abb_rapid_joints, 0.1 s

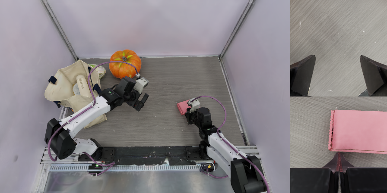R joints 12 46 4 9 -8 -5, 235 -233 34, 78 31 -54, 37 -93 0, 0. L joints -41 78 64 -34 1 1, 262 70 176, 48 -46 -75, -69 -73 0, 87. Camera -168 12 962, 50 1 -87, -1 -100 -2
T_ROB_R: MoveAbsJ [12.4,45.9,4.1,9.1,-8.0,-4.6], vmax, fine, tool0;
T_ROB_R: g_MoveTo 0.0;
T_ROB_L: MoveAbsJ [-40.8,77.5,63.8,-34.3,1.2,1.3], vmax, fine, tool0;
T_ROB_L: g_MoveTo 87.5;

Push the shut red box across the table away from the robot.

T_ROB_R: MoveAbsJ [12.6,46.6,1.9,12.1,-6.5,-3.7], vmax, fine, tool0;
T_ROB_L: MoveAbsJ [-37.6,75.0,66.5,-39.2,0.1,0.5], vmax, fine, tool0;
